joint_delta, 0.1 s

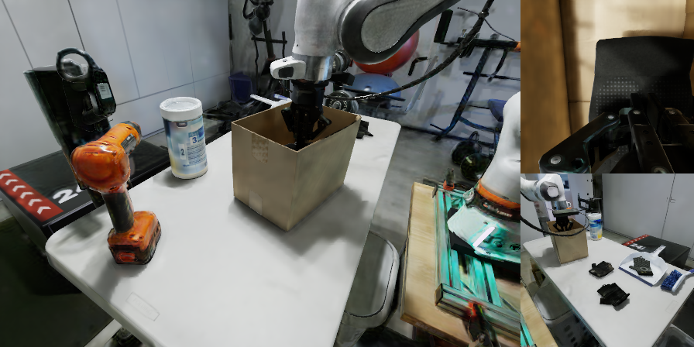R joints 12 -2 10 -128 0 126 -55, 482 190 143, -1 -2 -100, -97 23 1, 12. Camera 298 749 439, 39 -73 -56, -87 -49 3

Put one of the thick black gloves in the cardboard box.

R503540503478499569509488
